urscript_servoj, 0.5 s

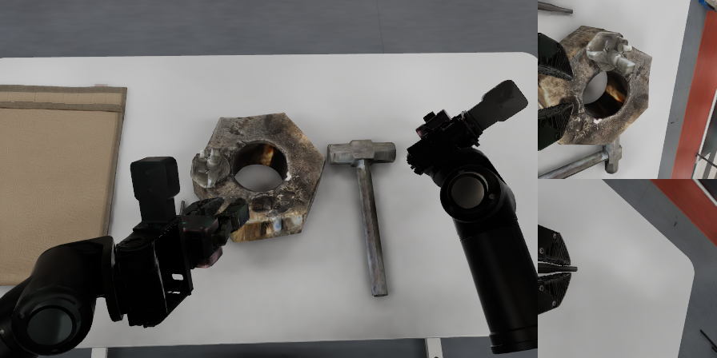R joints -28 -21 16 -76 -79 14 -64, 619 -364 56, 54 -38 -75, -77 -57 -27, 9. L joints -24 45 -47 -126 93 24 57, 441 39 137, 65 -34 -68, -15 -93 33, 27. Camera 149 -4 864, 42 -3 -91, -2 -100 2
servoj([-0.4866, -0.3665, 0.2830, -1.3348, -1.3780, 0.2450, -1.1219]) # right
rq_move(230) # right
servoj([-0.4112, 0.7789, -0.8239, -2.2072, 1.6288, 0.4267, 0.9913]) # left
rq_move(180) # left

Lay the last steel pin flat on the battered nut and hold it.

servoj([-0.3077, -0.4329, 0.1978, -1.6085, -1.5491, 0.3022, -0.9301]) # right
rq_move(255) # right
servoj([-0.4675, 0.6248, -0.8101, -2.0035, 1.6804, 0.3930, 0.7862]) # left
rq_move(179) # left
